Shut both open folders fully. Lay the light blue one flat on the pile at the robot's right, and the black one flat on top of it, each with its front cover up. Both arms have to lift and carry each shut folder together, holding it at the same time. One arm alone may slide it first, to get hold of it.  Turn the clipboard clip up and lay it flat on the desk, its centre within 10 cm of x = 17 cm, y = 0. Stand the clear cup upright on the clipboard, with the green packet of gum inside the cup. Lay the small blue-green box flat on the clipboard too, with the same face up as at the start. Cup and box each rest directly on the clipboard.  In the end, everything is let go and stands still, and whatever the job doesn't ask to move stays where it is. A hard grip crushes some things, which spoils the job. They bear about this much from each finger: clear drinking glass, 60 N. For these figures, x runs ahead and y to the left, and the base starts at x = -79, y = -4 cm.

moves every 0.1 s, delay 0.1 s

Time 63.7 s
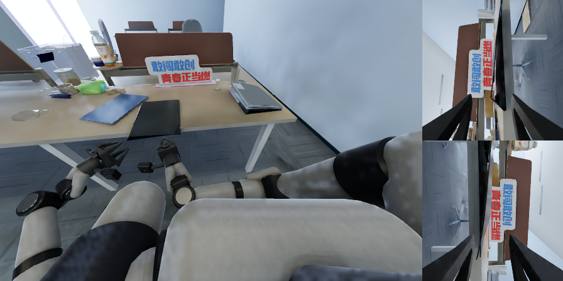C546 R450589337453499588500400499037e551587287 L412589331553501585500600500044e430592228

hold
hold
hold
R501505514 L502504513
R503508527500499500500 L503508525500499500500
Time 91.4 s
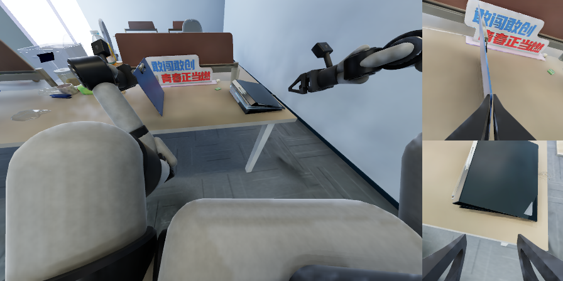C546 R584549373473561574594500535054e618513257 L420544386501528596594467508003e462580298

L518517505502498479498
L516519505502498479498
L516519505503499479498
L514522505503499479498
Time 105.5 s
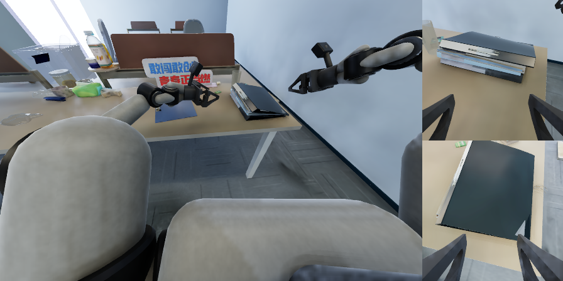C546 R585550374472561574594500535054e620514258 L503558381584524549550500413083e420554280

B519493503
B519493503
B519493503
B518494503
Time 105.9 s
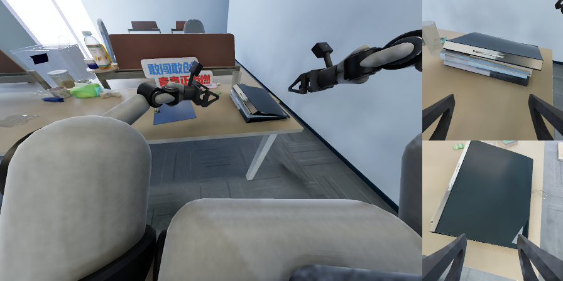C546 R587552374472561574594500535054e621516258 L505561381584524549550500413083e421557281

B518494503
B518494503
B519494504
B519494503
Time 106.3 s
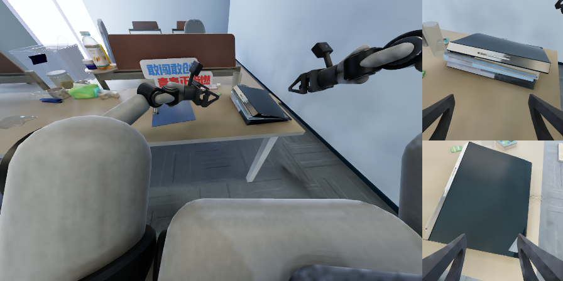C546 R586553376473561574594500534054e619518260 L504562384584524548549500413083e420558284

B519494503
B519493503
B519493503
B519493503
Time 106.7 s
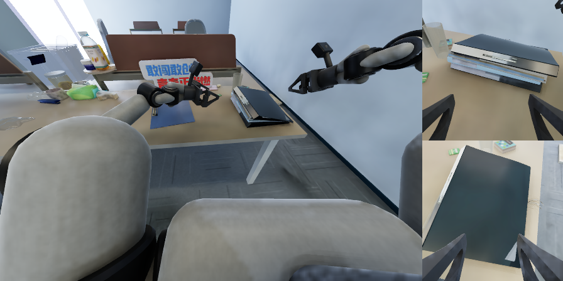C546 R589546377472561574594500535054e623510261 L507555383584524549550500414083e423550283

B519494503
B518494503
B518494504
B518494503
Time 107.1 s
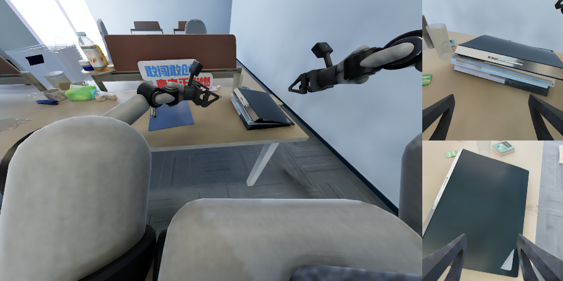C546 R583550372473561574594500534054e616514255 L501559379584524548549500413083e417555280

B519493503
B519493503
B519493503
B519494503
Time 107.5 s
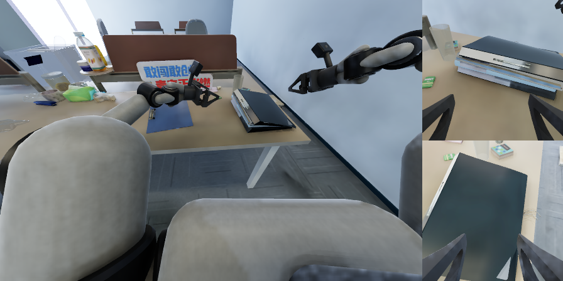C546 R583546378473561574594500534054e617511262 L501555385584524548550500413083e417551284

B519494503
B519494503
B519494503
B518493503
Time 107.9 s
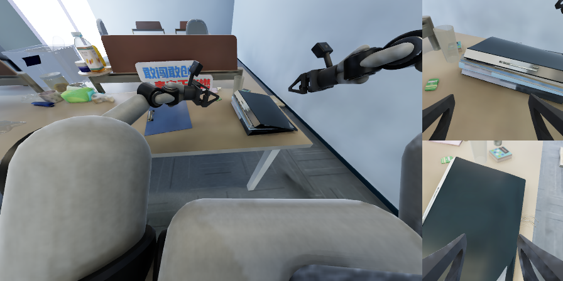C546 R589549374473561574594500534054e622513257 L507558381584524548549500413083e423554281

B518493503
B518493504
B519494503
B519494503
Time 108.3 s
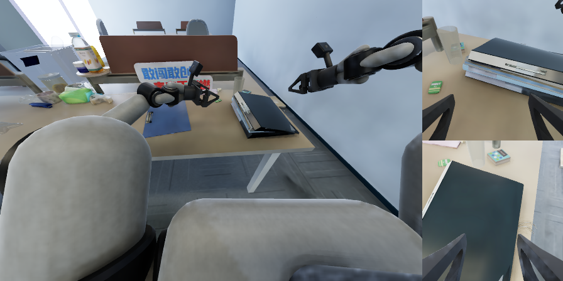C545 R584549374473561574594500534054e617514258 L502558382584524548549500413083e418554282

B519494503
B519494503
B519493503
B518493503
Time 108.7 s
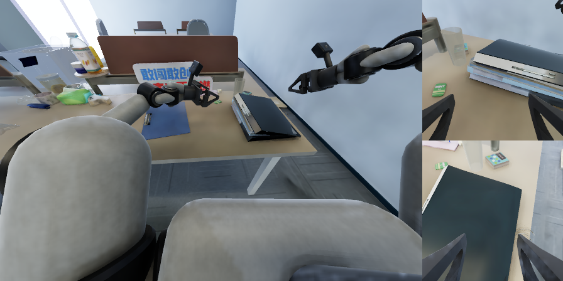C546 R585547377473561574594500534054e619511261 L504556385584524548549500413083e419552285

B518493503
B518494503
B519494503
B519494503
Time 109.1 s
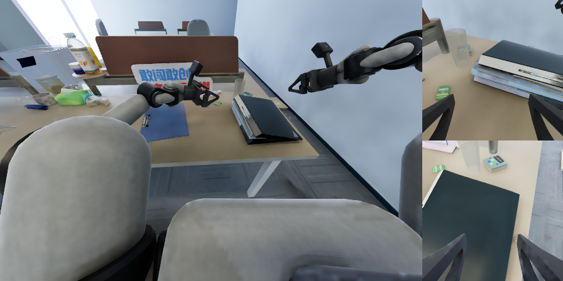C546 R589549374473561574594500535054e623513258 L507558381584524548550500413083e423554281

B519494503
B519493504
B519493504
B519493503
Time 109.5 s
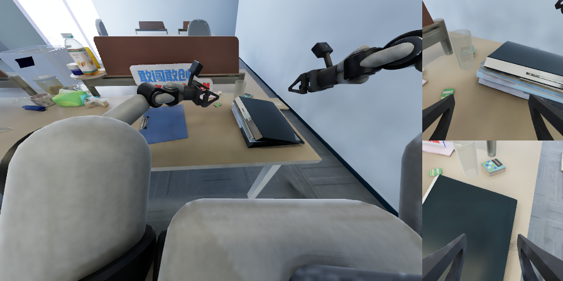C546 R582551376473561574594500534054e616515260 L500559384584524548549500413083e416555284

B519494503
B519494503
B518494503
B518494503
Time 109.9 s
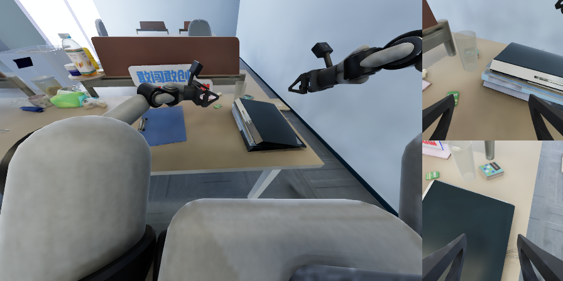C546 R589549373474561575594500533054e621513256 L507558381585524547549500413083e422554282

B518493503
B518493503
B519493503
B519494503
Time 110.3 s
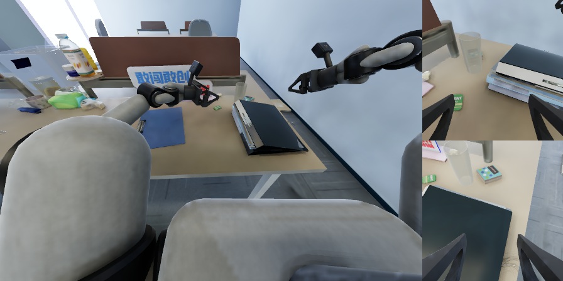C546 R586548372473561574594500534054e620512256 L504557379584524548550500413083e421553279

B519494503
B519494503
B519493503
B519493503
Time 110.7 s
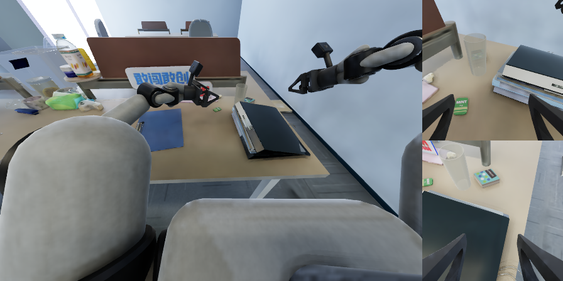C546 R586550375473561574594500534054e620514259 L504558382584524548550500413083e420554281

B519493503
B518494503
B518494504
B518494504
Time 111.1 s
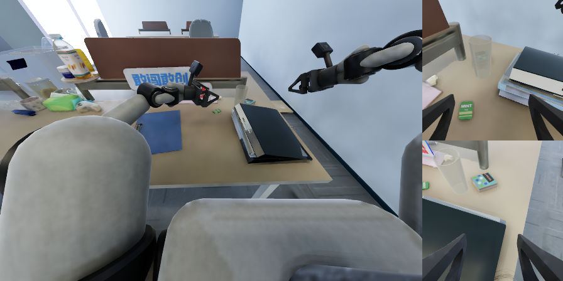C546 R588547372473561574594500534054e622511255 L506555379584524548550500413083e422551278

B518494503
B519493503
B519493503
B519493503
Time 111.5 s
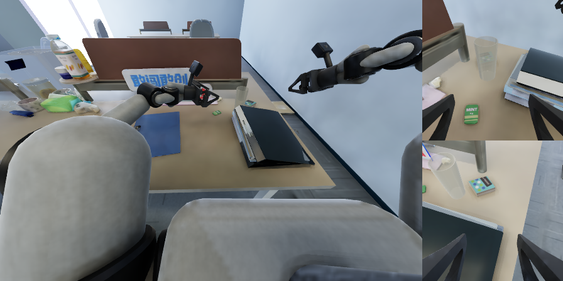C546 R591551372473561574594500534054e624516255 L509560379584524548550500413083e425556279

B519493503
B519494503
B519494503
B519494503
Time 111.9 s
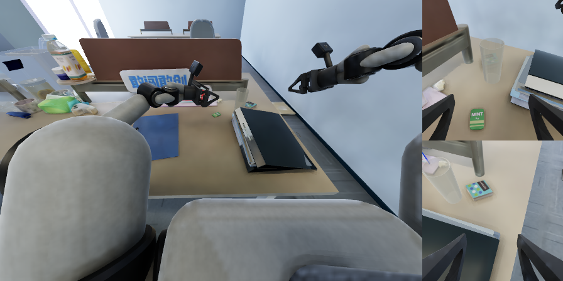C546 R583546371473561574594500535054e618510255 L501555378584524549550500413083e418551278

B518494503
B518493503
B518493503
B519493503
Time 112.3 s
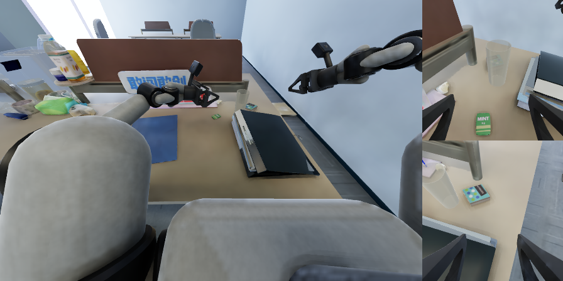C546 R585549372473561574594500534054e619514256 L503558380584524548549500413083e419554280

B519493503
B519494503
B519494504
B518494504
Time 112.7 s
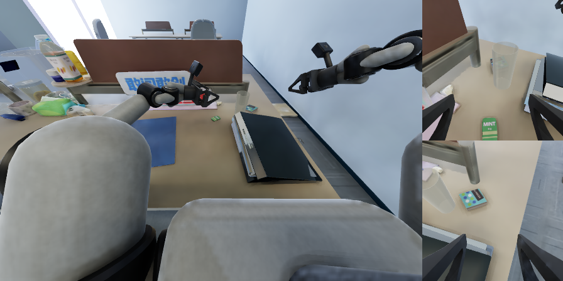C546 R585552374472561574594500535054e619516258 L503561381584524549550500414083e419556280

B514495502
B509496501
B505498501
hold
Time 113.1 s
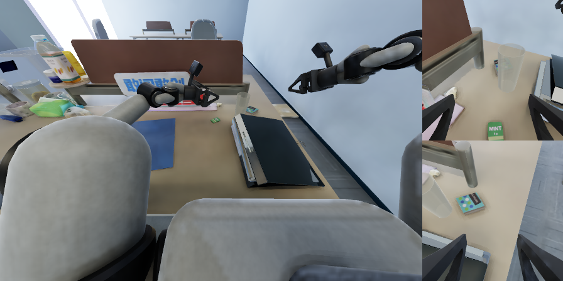C546 R584546374473561574594500534054e618510258 L503555382584524548549500413083e418550282

hold
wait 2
L510505504501508499500
L520509508501515497500
L528510509501519496500
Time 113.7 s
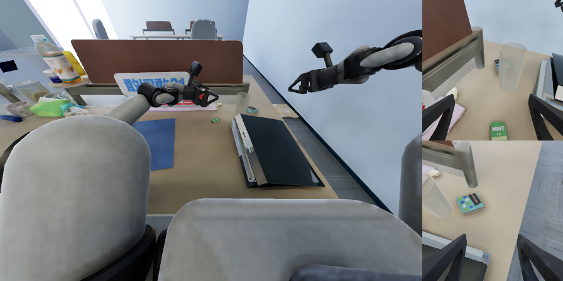C546 R584546374473561574594500534054e618510258 L503556384587524544545500411083e420551284

L531508507501520495500
L527504508502518496500
L524505506501515497500
L520504504501512498500
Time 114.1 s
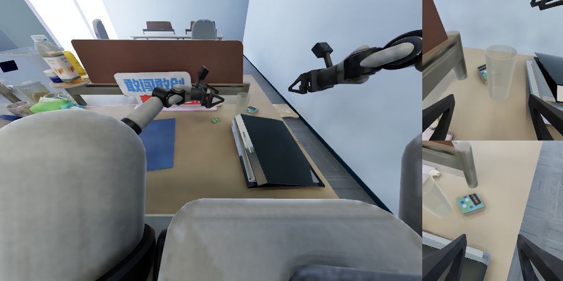C546 R584546374473561574594500534054e618510258 L513560387596519521522499402083e430555293

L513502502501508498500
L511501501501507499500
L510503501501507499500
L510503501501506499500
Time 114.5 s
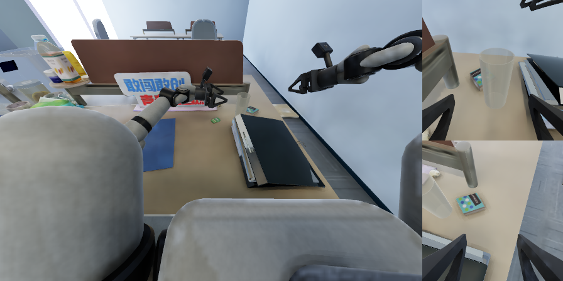C546 R584546374473561574594500534054e618510258 L517561389598516511511499401083e436556298

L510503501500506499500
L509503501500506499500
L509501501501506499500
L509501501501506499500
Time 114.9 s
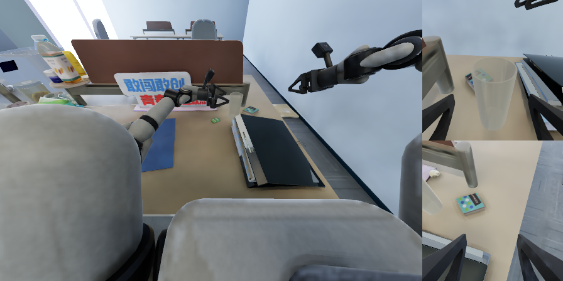C546 R584546374473561574594500534054e618510258 L520563390599515504504499400083e441556301

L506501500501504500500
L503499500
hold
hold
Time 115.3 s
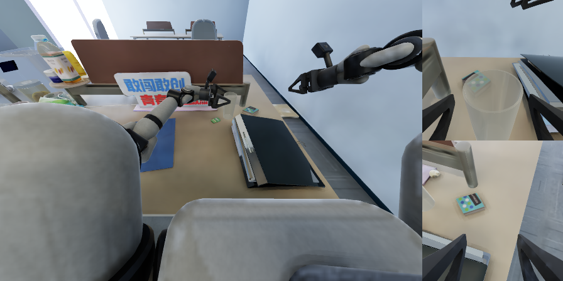C546 R584546374473561574594500534054e618510258 L522563390599514500500500400083e444556303

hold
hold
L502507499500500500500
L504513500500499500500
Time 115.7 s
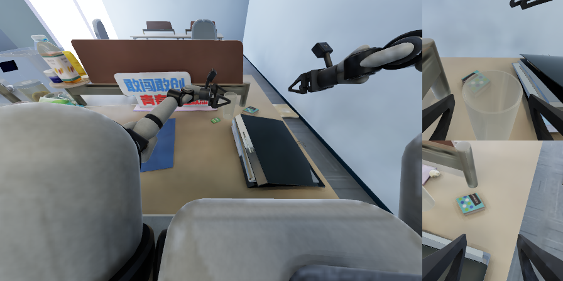C546 R584546374473561574594500534054e618510258 L522563390599514500500500400083e444556303

L505515500
L503512500
L503511500499498500500
L503510500
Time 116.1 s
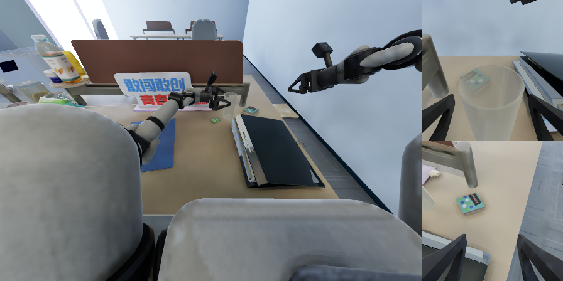C546 R584546374473561574594500534054e618510258 L523566390599514501500500400083e445558303

L503512500
L504511499
L505509500500498500500
L503511500
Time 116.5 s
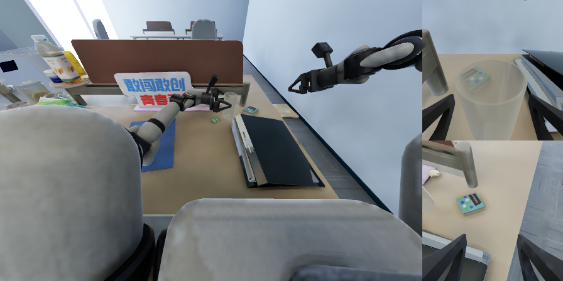C546 R584546374473561574594500534054e618510258 L524569390599514501501500400083e445559303

L502509500500499500494
L501504500500500500494
L502501500500500500488
L501502500500499500488
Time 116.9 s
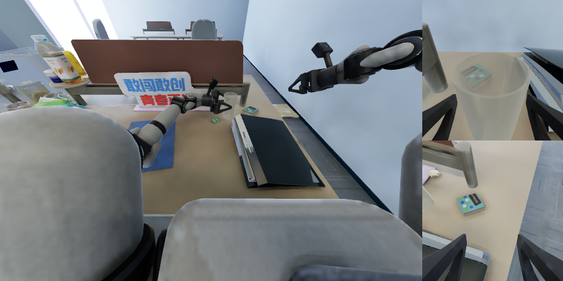C546 R584546374473561574594500534054e618510258 L525571390599514502502500400076e445560302

L500503500500499500490
L500503500
hold
hold
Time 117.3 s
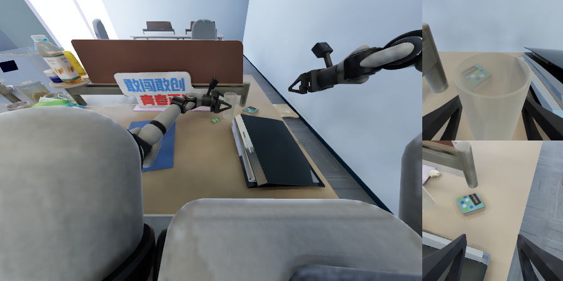C546 R584546374473561574594500534054e618510258 L525571390599514503503500400064e446560302

hold
L501501500500500500494
L500500500500500500494
L500501500500500500488
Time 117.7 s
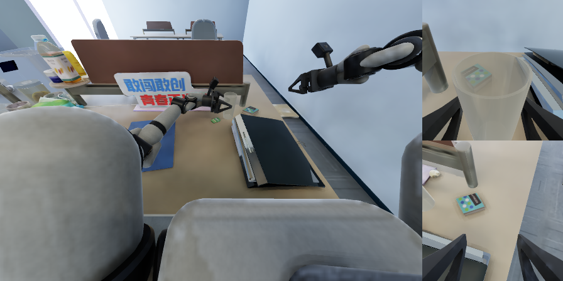C546 R584546374473561574594500534054e618510258 L525571390599514503503500400061e446560302

L500501500500500500488
L500501500500500500494
L500501500500500500494
L500501500500500500494
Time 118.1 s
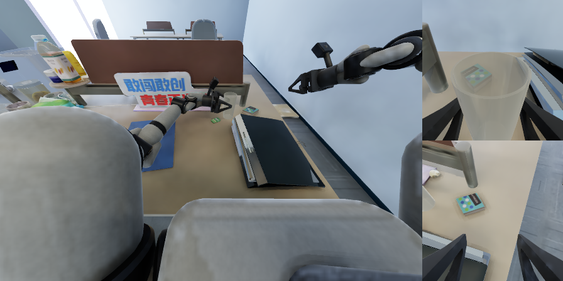C546 R584546374473561574594500534054e618510258 L525571390599514503503500400059e445560302

L500501500500500500504
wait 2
R489505502498494497500 L494487499
R478509503497488494500 L488473499500499501500
R477508503498488496500 L486473501
R477508503498488496500 L480473501506494504500
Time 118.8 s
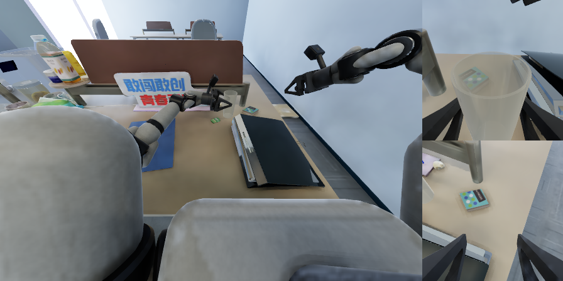C546 R578548375469565570590496544054e618514262 L523565389599515503503500400059e441558301

R476510503497486494500 L475475498508490506500
R477509503497489497500 L478482497506492505500
R475507503497488496500 L475488498507490506500
R473508504497485493500 L472487497509488507500
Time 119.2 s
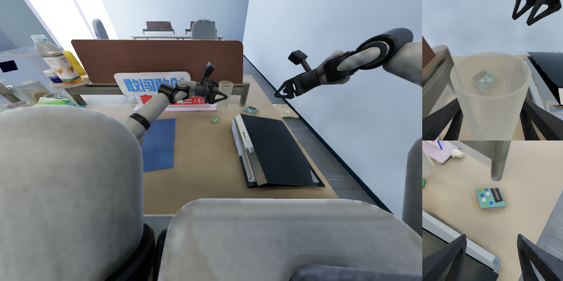C546 R572552376464570562582493557054e617519269 L516557388597520515513511401059e433554297

R466511505497482493500 L468488494511487509500
R464512504496481493500 L466493496512485509500
R466513503495482493500 L468501495511485509500
R465510504496483493500 L468507495510486509500
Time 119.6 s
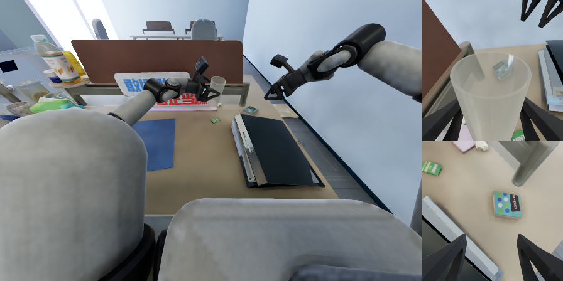C546 R559557378458577547563487577054e612523278 L505553386589526538530530410059e422549287

R465508504497482493500 L467507495511486510500
R465510503497482493500 L467506495512486510500
R466509504497482493500 L468509495512486509500
R466509504497482493500 L468511495512486509500
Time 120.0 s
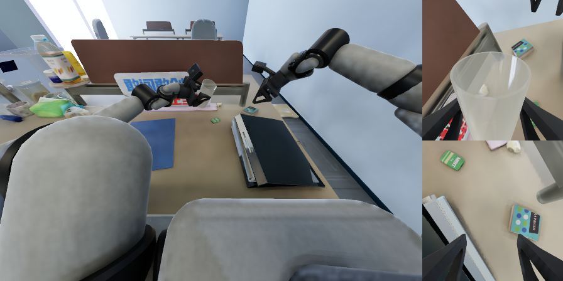C546 R548561379457583534544486589054e606523286 L494555384577528557541546421059e415545278

R465509504497482493500 L469512494511486509500
R465509504497481493500 L469511494511486510500
R465510503496481493500 L469510494512487510500
R465510503496482492500 L469510494512487510500
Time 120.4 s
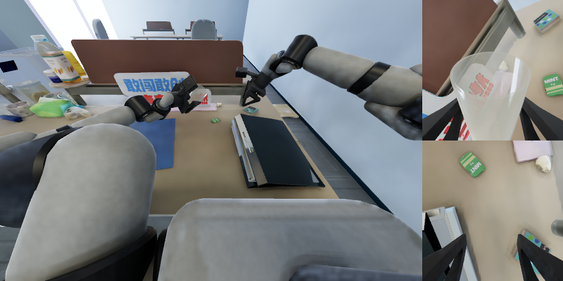C546 R536565381459589519519488597054e597522294 L482559382561525575548563439059e410541270

R465511503497482492500 L470511494511486509500
R463511503497481493500 L471512493511486509500
R467511502496483493500 L472512494510488509500
R472510501497486494500 L476513494507490508500
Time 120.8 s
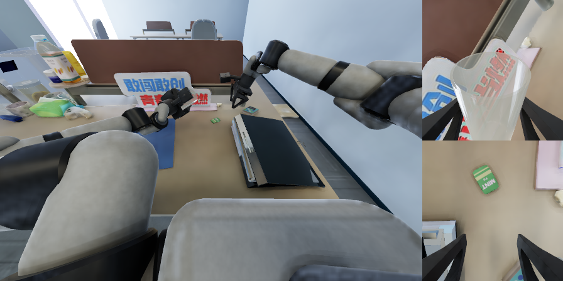C546 R523569383466594506494492599054e586522302 L471562380543517589550578461059e408537265

R477507500498488495500 L481508496506491506500
R487505500499493497500 L490504497504495504500
R490505500498495498500 L492504498503496503500
R491505501498494497500e484494504 L491504498504496503500
